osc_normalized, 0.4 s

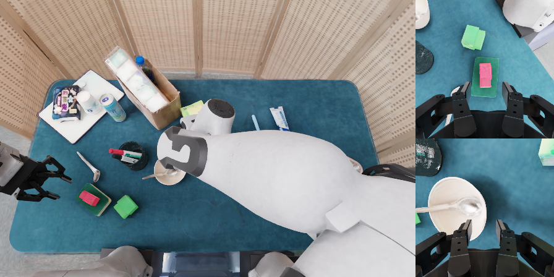R 352 64 78, -18 30 -94, 46 -82 -35, 36. L 238 442 153, -21 -41 -88, -89 45 1, 46. Camera 151 -4 855, 36 0 -93, 4 -100 2

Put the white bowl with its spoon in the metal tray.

[-0.008, 0.015, -0.043, 0.000, 0.000, 0.000, 0.15, 0.000, 0.000, 0.000, 0.000, 0.000, 0.000, -0.07]
